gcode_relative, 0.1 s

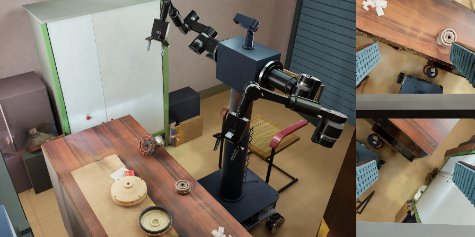R 300 -501 461, 30 0 -95, 59 -79 19, 84. L 436 342 286, 36 -1 -93, 35 -93 14, 84. Camera 1297 1239 1332, -46 -68 -56, -83 56 0

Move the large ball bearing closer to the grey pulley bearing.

T2 G91 G1 X9.1 Y-13.2 Z-20.8 A0.9 B-0.8 C-3.1 S84.4
